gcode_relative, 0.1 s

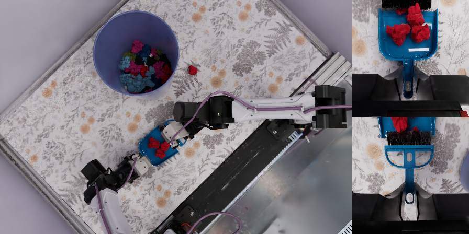R 251 -8 79, 8 47 -88, 99 -15 1, 18. L 277 217 26, -8 -74 -67, -99 11 -1, 21. Camera 271 37 970, 3 -3 -100, -70 -72 0

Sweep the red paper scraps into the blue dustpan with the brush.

T1 G91 G1 X1.0 Y6.0 Z0.3 A0.0 B0.0 C0.0 S0.0
T2 G91 G1 X0.0 Y0.0 Z0.0 A0.0 B0.0 C0.0 S0.0
